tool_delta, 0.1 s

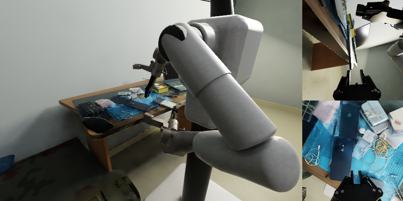R -27 322 809, -34 94 6, 38 8 92, 15. L 126 370 700, 18 0 98, 15 -99 -2, 31. Camera 381, 0 40 92, 100 0 0

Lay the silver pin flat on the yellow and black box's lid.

R541468521500508505499 L500500500500500500499
